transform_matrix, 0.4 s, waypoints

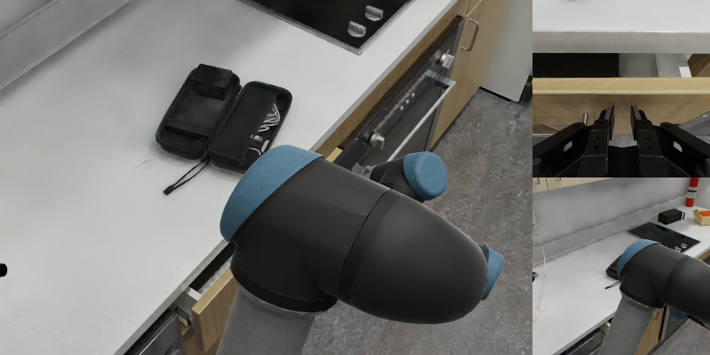R 653 -82 -59, 41 51 -76, 79 -62 1, 20. Camera -118 38 952, 64 -1 -77, -2 -100 0
matrix: 0.465 0.786 0.406 0.653 0.601 -0.618 0.507 -0.082 0.649 0.009 -0.760 -0.059; gripper: 0.020

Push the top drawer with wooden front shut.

matrix: 0.461 0.787 0.409 0.668 0.589 -0.617 0.522 -0.062 0.663 0.000 -0.748 -0.065
